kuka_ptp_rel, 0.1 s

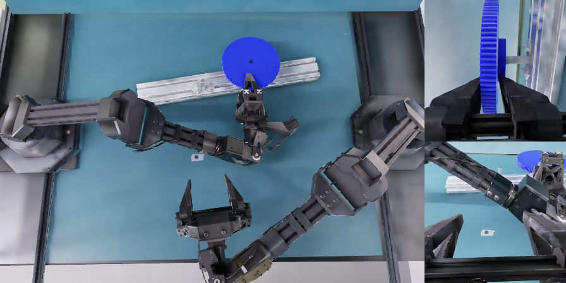R joints 38 57 -51 -67 116 105, -154 21 164, 95 12 -29, 13 -99 2, 72. L joints -10 63 -33 88 96 -30, 130 -85 80, 100 -1 2, 2 0 -100, 15. Camera -296 15 954, 28 0 -96, 0 -100 0

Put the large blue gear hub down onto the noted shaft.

R: GRIP(73.4)
L: PTP_REL {A1 0.01, A2 -0.22, A3 0.17, A4 -0.33, A5 -0.26, A6 -0.02}
L: GRIP(41.6)
